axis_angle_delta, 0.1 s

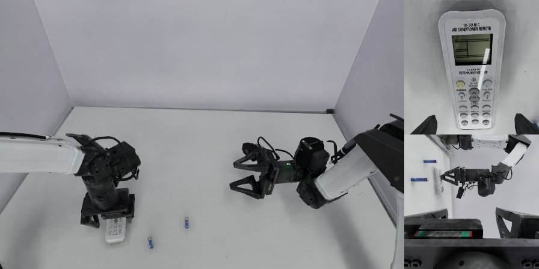R 273 -89 158, -15 99 2, 1 -1 100, 80. L 206 226 47, -1 0 -100, 17 -99 0, 75. Camera -165 1 671, 76 0 -66, 1 -100 2

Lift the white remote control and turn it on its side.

right position: 0.0 0.0 0.0; gripper: 8.0
left position: -0.1 -0.1 -2.0; rotation: -0.08 1.00 -0.02 0.3; gripper: 7.6
